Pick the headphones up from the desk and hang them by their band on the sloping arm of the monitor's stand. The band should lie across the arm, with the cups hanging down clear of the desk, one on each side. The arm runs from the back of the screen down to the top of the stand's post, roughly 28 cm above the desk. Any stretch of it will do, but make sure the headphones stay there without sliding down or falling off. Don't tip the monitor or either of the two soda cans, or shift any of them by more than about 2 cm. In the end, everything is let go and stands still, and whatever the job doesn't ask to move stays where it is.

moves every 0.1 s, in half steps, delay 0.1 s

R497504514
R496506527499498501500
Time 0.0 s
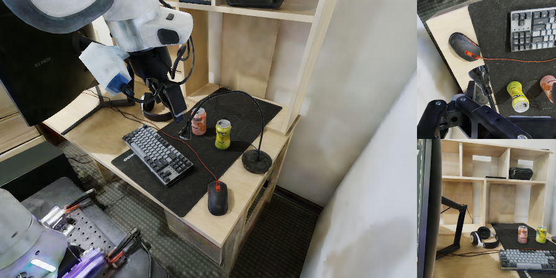C540 R480567357512598518440492580089e374482280

R490516569497494503489
R485524607496490504489
R481534651496488507480
R479540678494486508489
R482544692493486510479
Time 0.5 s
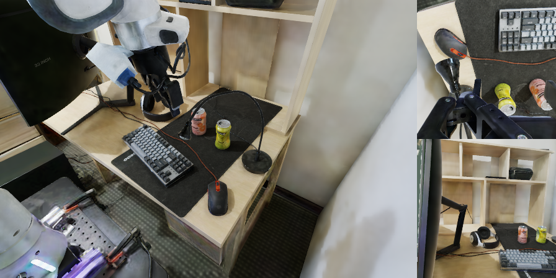C540 R476571371509598517435493576072e380479285

R485546698491486511489
R488548701491486511484
R489548702491486511495
R489548702493486510500
R489550702494486511500
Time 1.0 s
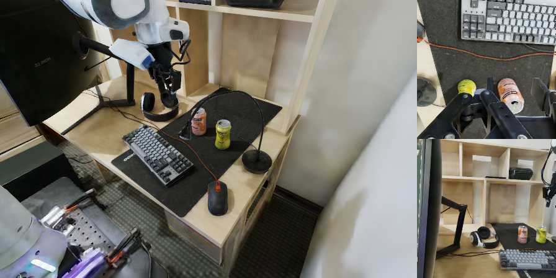C540 R470579404502599512427493568051e396476307

R488552701494486511500
R486554697493486513500
R485560689493486513500
R482566684491488514500
R484574674493490513500
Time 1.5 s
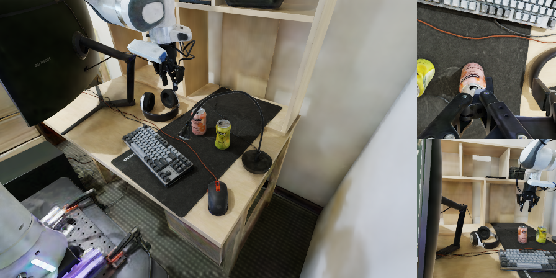C540 R465590438497600509420492560051e409483334

R484582665493490513500
R485586653494492511500
R487586640494494511500
R490576617496496510500
R492562600497498508500
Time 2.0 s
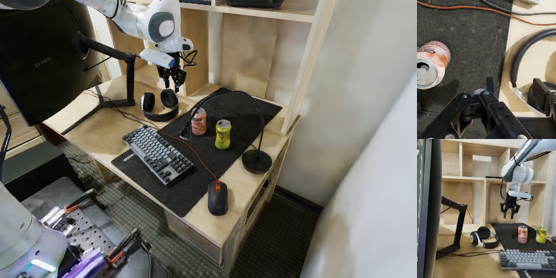C540 R461606464492600506416490554051e418499357

R495542575497500506500
R497524557497500506500
R497506537
R497496523
R497492514
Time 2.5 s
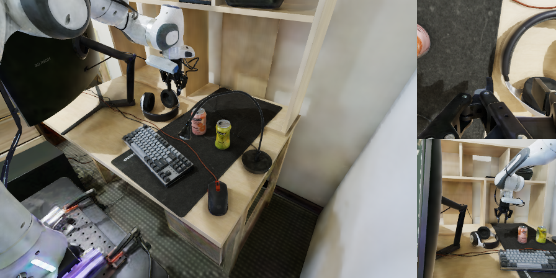C540 R461615475490599505415489552051e421511366

R496490507
R494492506
R494492506
R494494506
R496498504
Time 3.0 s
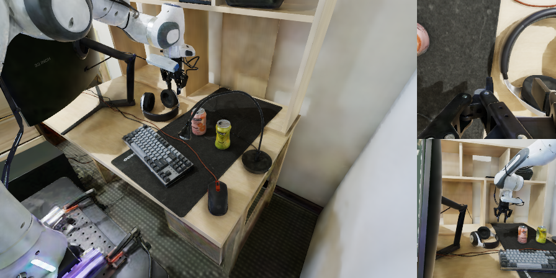C540 R461614476490599504416489553051e421513367

hold
hold
hold
hold
hold
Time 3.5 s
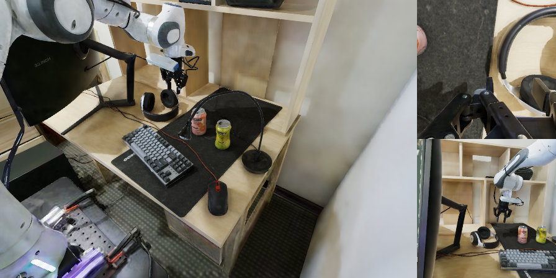C540 R460614476489599504416488553051e422514368

hold
R500510500
R499522501
R496556504500500500493
R494586508501502499493
R494610517501502499489
R494622520504502499494
R496616521
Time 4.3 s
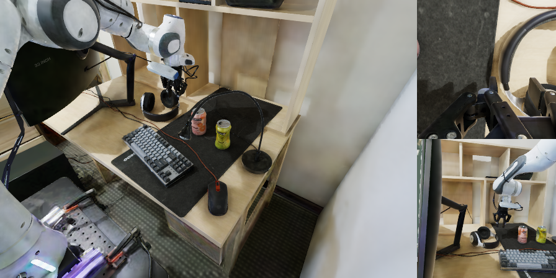C540 R459625476488599502416489554041e422518370

R498606521506500497500
R500586520506500497500
R500572520506500497500
R501546518506500497500
R503528517506500497500
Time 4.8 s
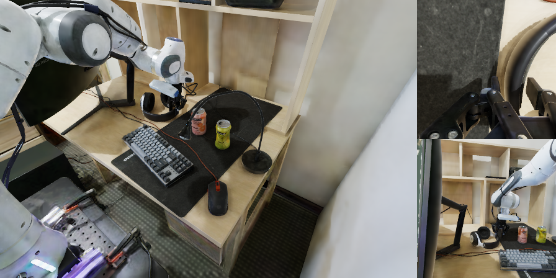C540 R457644477487599501417489554038e423528375

R504512516506500497462
R506506514506500497462
R506504514506500497465
R504506513506500497475
R503508511506500497485
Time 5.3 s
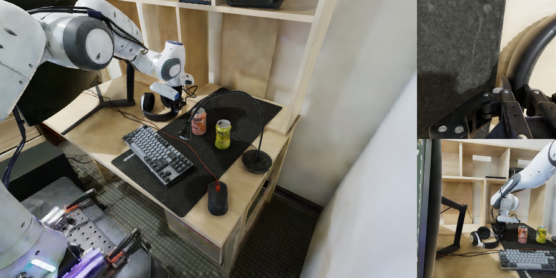C540 R457646477487599502417489554015e423530375

R503508511506500497487
R501498507506500497487
R501490504506500497487
R499460493507502499490
R497432483506502500490
R493396467506506503490
R490366453504508504490
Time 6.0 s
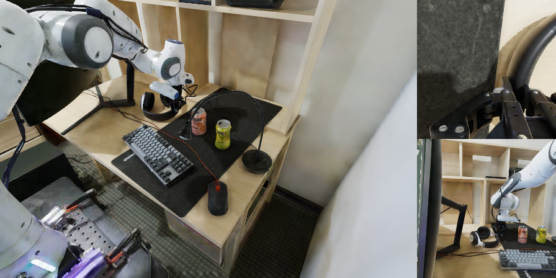C540 R457644477488599502417488554014e423527374

R482342436503512511490
R476332422500514517490
R464320412497520525490
R457314408496526530490
R441312412493534538490
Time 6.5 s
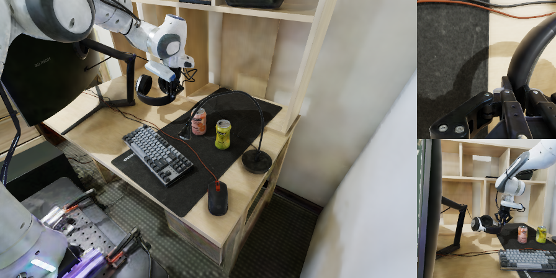C540 R455618471479598504424481562014e422511365

R430314418488542545490
R411320433483548551490
R401326449479554555490
R391332467471556559490
R387336482466558562490
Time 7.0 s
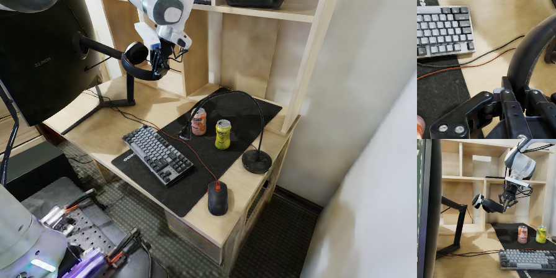C540 R441585460451587504453469583014e421498354

R395350494463552559490
R405364501462548555490
R431396501470536541490
R453422501477526531490
R477452497486516517490
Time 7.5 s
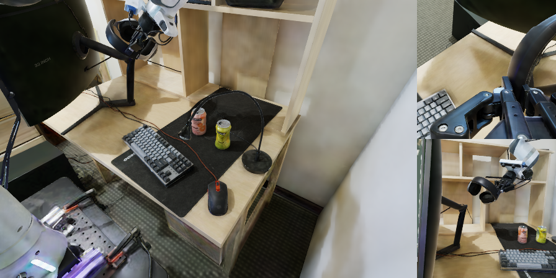C540 R421560460424565505491481598014e421496351

R490470496493510510490
R499480496499506504490
R501482496
R503484497
R503484497
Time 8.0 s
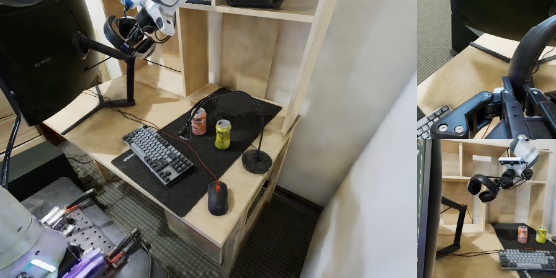C540 R420559460422563505494484599014e421496351

R501484496
R501488496
R499492496
R496498496
R496502496
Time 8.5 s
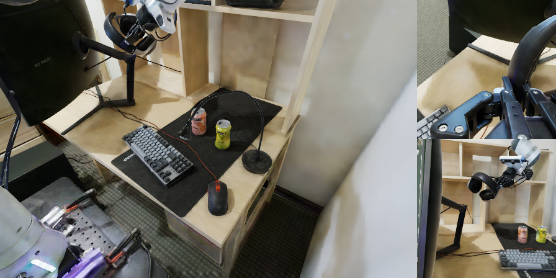C540 R421556460422562507495483598014e421495350

R497506497
R499506499
hold
hold
hold
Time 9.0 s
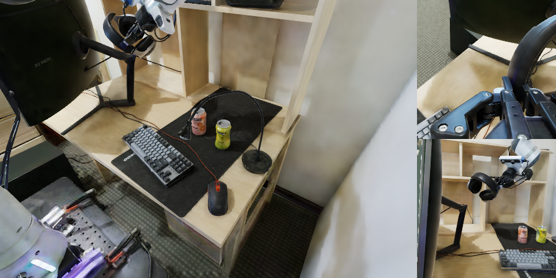C540 R420557459422562506495484599014e421495349

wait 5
R501496507496504504490
R500492514493506507490
R497478531482516521490
R496468547473522532490
R497456565463528545490
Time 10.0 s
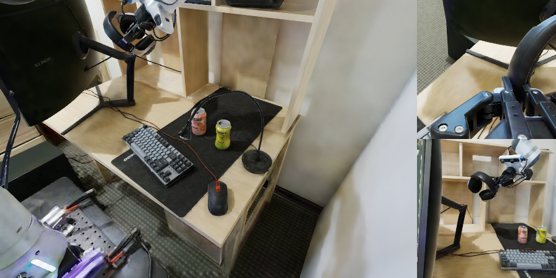C540 R419554461419558509502487599014e422496350

R498450578457530554490
R498448586452528559490
R498448589449526562490
R498450589446520562490
R498454586445516563490
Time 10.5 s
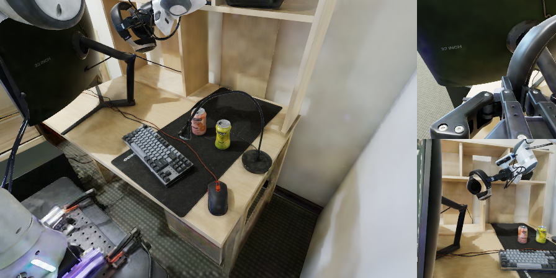C540 R416544474407531517524518595014e428505357

R498460583446512565490
R500464582446508565490
R498482575450504563490
R498496569454502559490
R491522554464500546490
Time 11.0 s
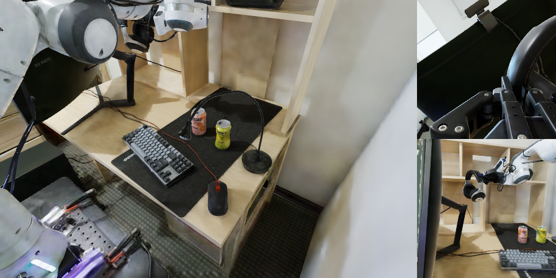C540 R414536489403499523518557580014e433520365

R487540544472500537490
R473552530480500523490
R460558517487498515490
R448560504491498508490
R436560495496498504490
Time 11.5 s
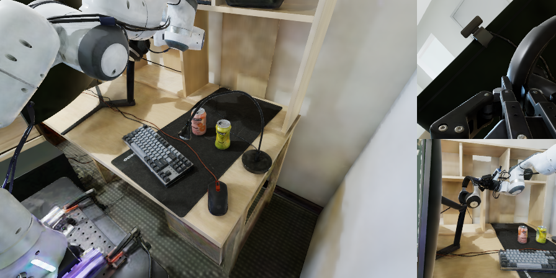C540 R410543494404484525506570571013e434528369

R431560490
R427558483499500501490
R421558483499502501490
R418556480499502504490
R415558480499500507490
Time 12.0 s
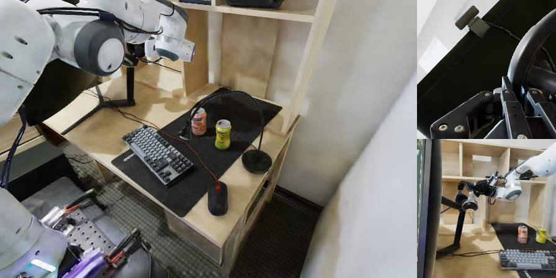C540 R400551493405480524503571571012e432526369

R414558481500500508490
R417560487500500508490
R421560494500498508490
R431560501500498508490
R439564510503498508490
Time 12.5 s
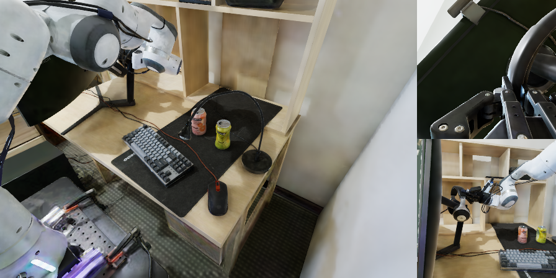C540 R386561491406475525500571571012e430524370

R453568512503500508490
R465570515506500509490
R477566517506500506490
R486558517506500506490
R493542518507500504490
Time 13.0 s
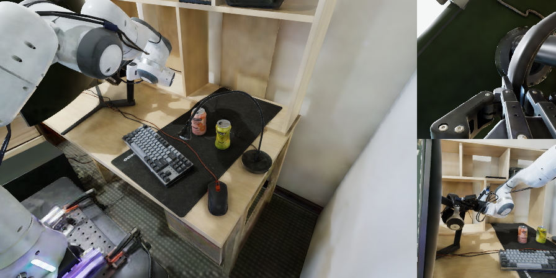C540 R379571492408471525497571570012e429530373

R494530517506498503490
R493520516507498501490
R491512511506498500490
R490510510506498500490
R490508507
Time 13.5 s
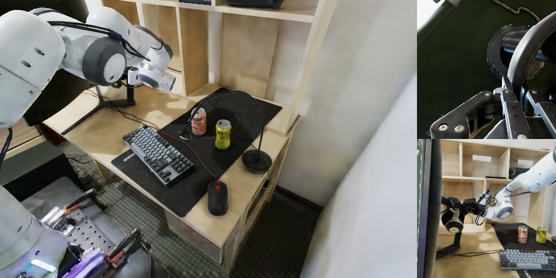C540 R379575493408470526497570571012e429534374

R490510507
R490510507
R490510504
R493508504
R497506500
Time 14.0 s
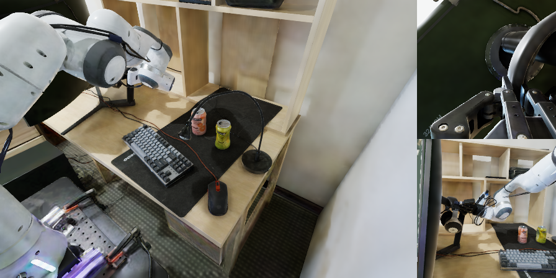C540 R378576494408470525497569572012e428535375

hold
R501500496
R500500494
R499500493
R499500493
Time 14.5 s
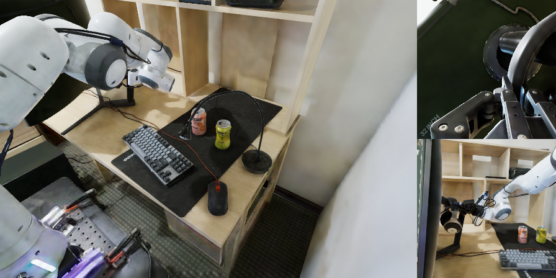C540 R378576495408469525497569573012e428537376

R499500493
R499500493
R499500493
R499500493
R500500492500498500528
R500500492499498501528
R500502494499498501528
R503508497499500499519
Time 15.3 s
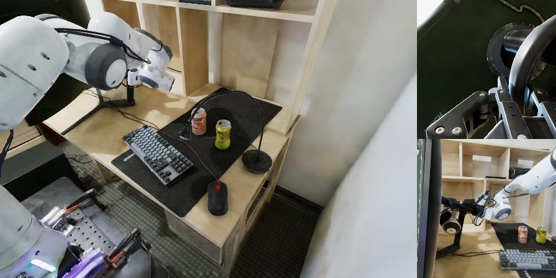C540 R378576494408468523495568573027e428537376

R506510500497502497509
R506510500
R510510499
R514512497
R533518493
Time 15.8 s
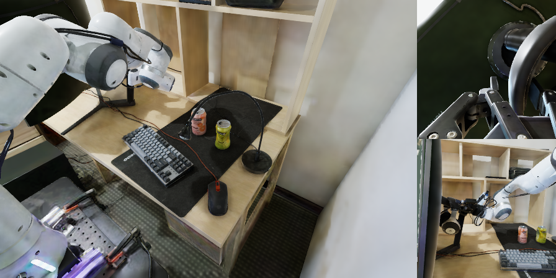C540 R378576493408469522495568573041e429537375

R547522488
R562522481
R572520473
R572498459
R567476445
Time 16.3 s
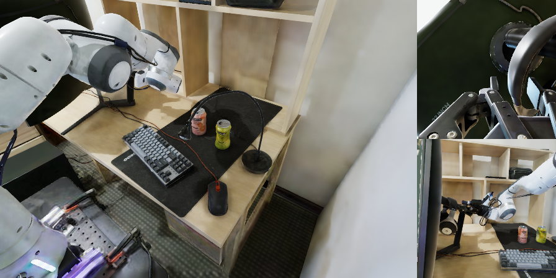C540 R387577490408469523496568574041e432537373

R554460438496502501540
R543448435494502497540
R527456445496502496540
R513466456494502494536
R503484472496502496527
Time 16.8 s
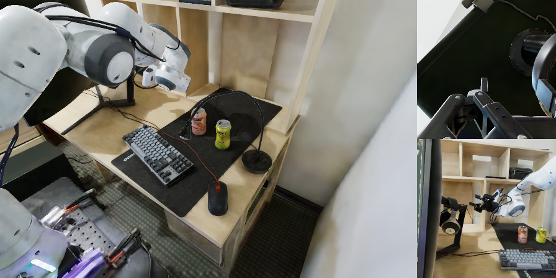C540 R398568480408467522494567574072e437530367

R496498482494502497518
R494506489494504497508
R496508493
R499508496
R501506499
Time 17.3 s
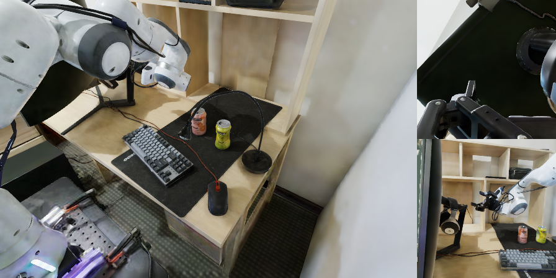C540 R398567478408468522493568573089e437526366

R503504500
R503502503
R501502507
R500502508
R500500508
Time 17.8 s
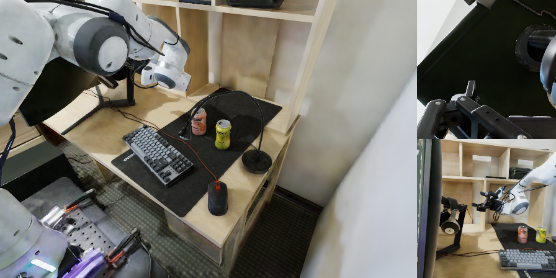C540 R398568477407470523496569572089e437524365

R499500507
R499500504
R499500504
hold
hold
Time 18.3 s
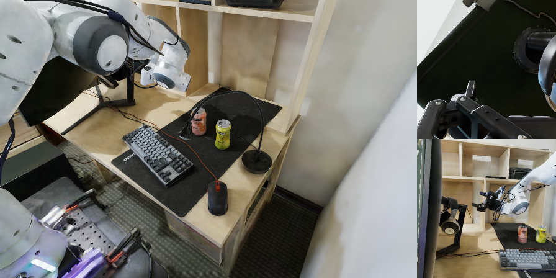C540 R398568478408470524496569572089e437523365

hold
hold
hold
hold
hold
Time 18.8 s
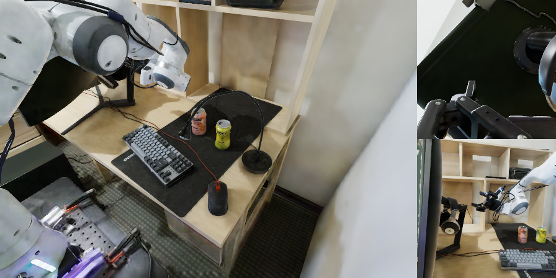C540 R398568478408470524496569572089e437523365

hold
hold
hold
hold
hold
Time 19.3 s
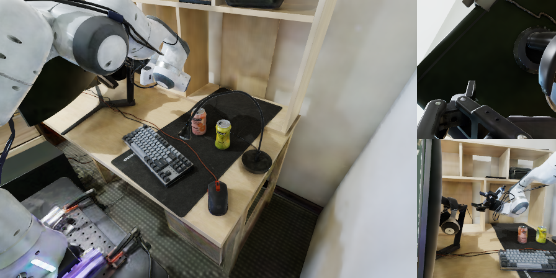C540 R398568478408470524496569572089e437523365

done
